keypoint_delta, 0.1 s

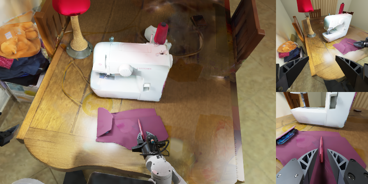R 125 1009 381, -19 50 85, 98 0 22, 27. L -373 754 319, 41 58 70, 86 2 -51, 90. Camera 1039, 8 85 52, 100 -10 0

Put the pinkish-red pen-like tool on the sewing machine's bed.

R496512507505500501496500499
